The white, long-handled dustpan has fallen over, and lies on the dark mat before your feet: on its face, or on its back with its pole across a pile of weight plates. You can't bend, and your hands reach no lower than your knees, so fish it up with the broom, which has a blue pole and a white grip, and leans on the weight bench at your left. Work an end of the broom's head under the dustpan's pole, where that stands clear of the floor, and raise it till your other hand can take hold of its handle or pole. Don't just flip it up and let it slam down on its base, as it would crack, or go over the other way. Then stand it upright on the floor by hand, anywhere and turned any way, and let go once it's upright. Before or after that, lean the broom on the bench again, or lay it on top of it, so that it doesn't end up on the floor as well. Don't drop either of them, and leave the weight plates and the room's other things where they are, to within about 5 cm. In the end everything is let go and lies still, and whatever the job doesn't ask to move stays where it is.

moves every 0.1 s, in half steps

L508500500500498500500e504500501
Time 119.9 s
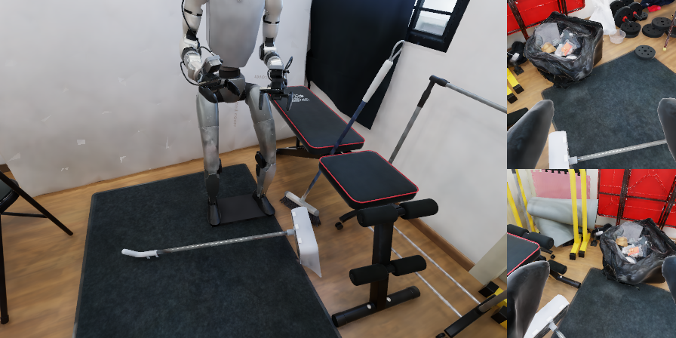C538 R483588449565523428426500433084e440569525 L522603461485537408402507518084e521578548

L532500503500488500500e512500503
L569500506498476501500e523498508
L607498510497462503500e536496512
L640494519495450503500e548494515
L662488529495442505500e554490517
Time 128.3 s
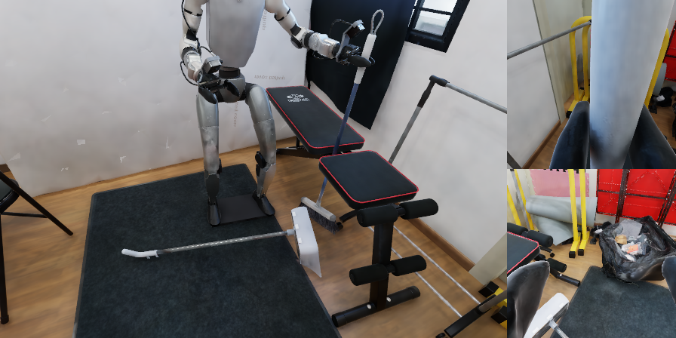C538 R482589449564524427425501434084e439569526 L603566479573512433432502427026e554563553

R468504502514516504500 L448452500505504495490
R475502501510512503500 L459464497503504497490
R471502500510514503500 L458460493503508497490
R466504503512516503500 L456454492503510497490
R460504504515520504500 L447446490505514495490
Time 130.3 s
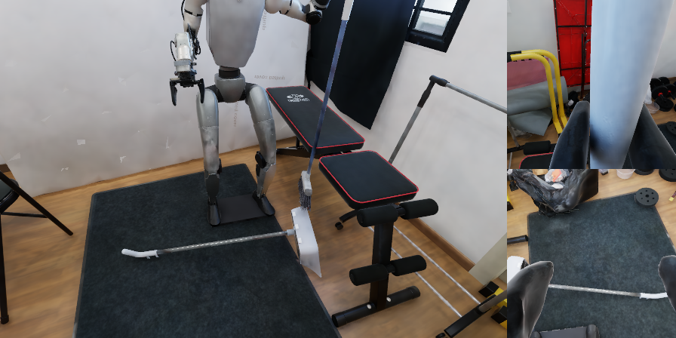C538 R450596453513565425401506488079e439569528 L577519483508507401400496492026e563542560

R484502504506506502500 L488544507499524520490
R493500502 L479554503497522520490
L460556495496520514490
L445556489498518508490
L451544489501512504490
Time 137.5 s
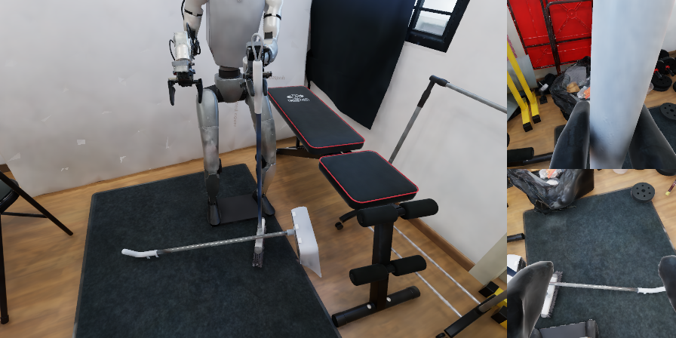C538 R448596454511567426401506490079e439569528 L507576430512516402401506488026e518567518

L484488500
L485490500
L488494499
L492496498
L496496499
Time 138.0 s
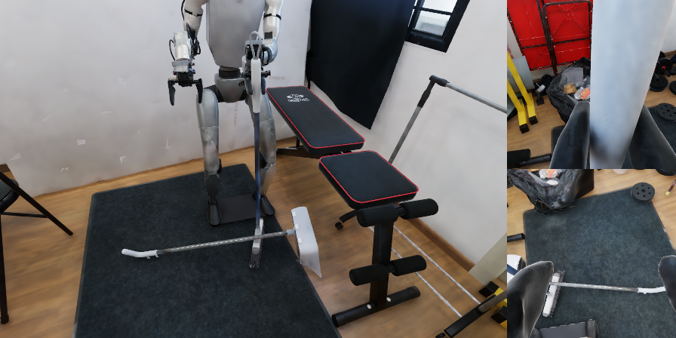C538 R448596454511567426401506490079e439569528 L506575430511516402401505490026e518567518

hold
hold
hold
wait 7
L505494503
L509488506498498501490
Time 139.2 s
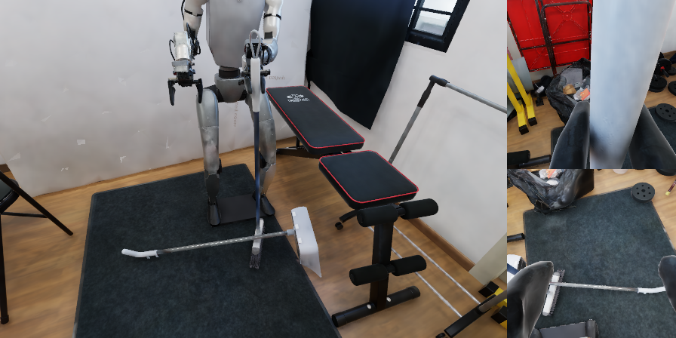C538 R448596454511567426401506490079e439569528 L506574430510516402401505491026e518567518

L521476514498494501490
L530468520498492506490
L550454528498490508490
L564444530497488510490
L581424528493486511490
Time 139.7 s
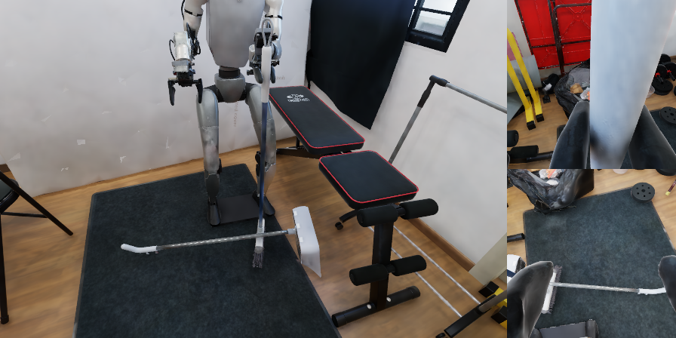C538 R448596454511567426401506490079e439569528 L515567435515516403401503485026e523569521

L591416525492486514490
L603418526491484516490
L611420526491484518490
L599428525491488516490
L587436522492490514490
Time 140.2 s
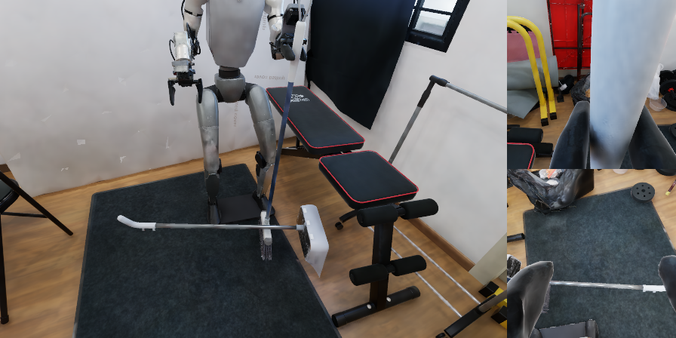C538 R448596454511567426401506490079e439569528 L536553440525516405404494474026e531568521

L577444521492492514490
L550460514493496511490
L554460515491494510490
L562458517491494510490
L579452523491492512490
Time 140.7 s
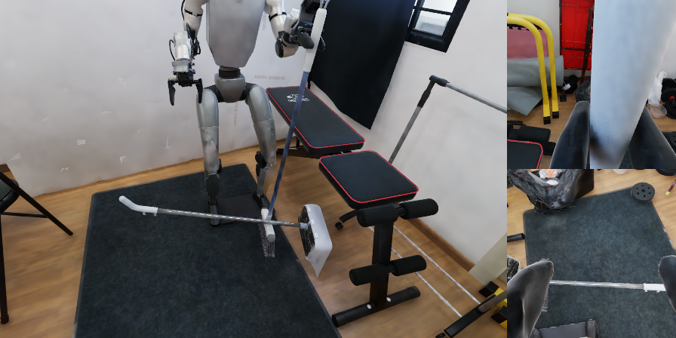C538 R448596454511567426401506490079e439569528 L549546444528517406406488470026e536565520

L557460518491494510490
L555462517491496510490
L561460521491496510490
L570454523491494510490
L555462517491496510490
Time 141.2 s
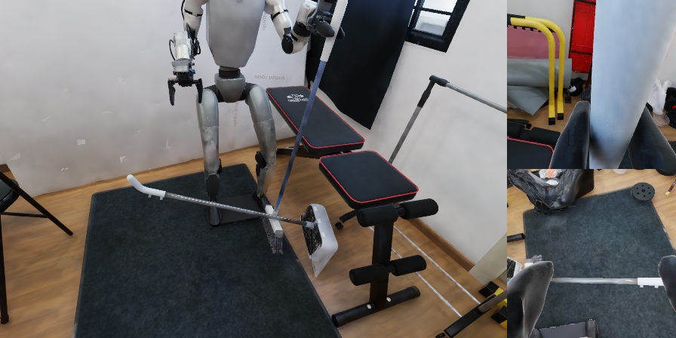C538 R448596454511567426401506490079e439569528 L562539448532516407408483465026e542562519

L546468514492498508490
L538474512494498509490
L540474513494498509490
L536474512494498507490
L530478510492498506490
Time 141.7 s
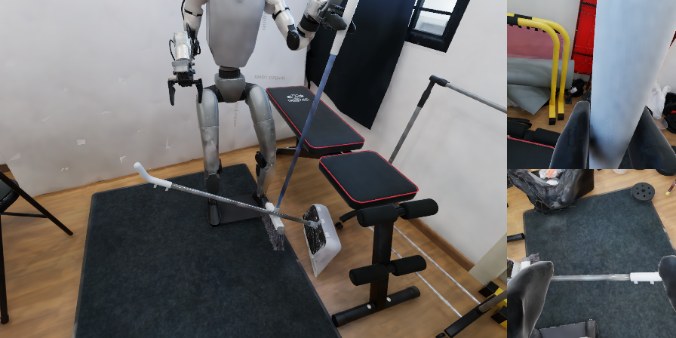C538 R448596454511567426401506490079e439569528 L569536451533516407409479464026e546559519

L523480506493498504490
L521480506493498504490
L521480506493498504490
L523478508493498504490
L521478508493500504490
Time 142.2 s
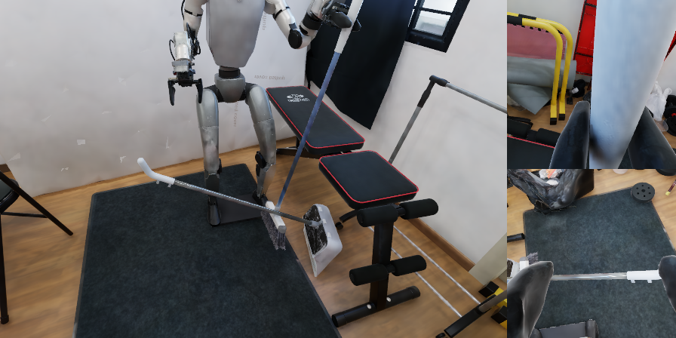C538 R448596454511567426401506490079e439569528 L572535452534516407410477463026e547557520

L517480507493500504490
L512484503493500504490
L508486502495500503490
L508486502493500502490
L508486502493500502490
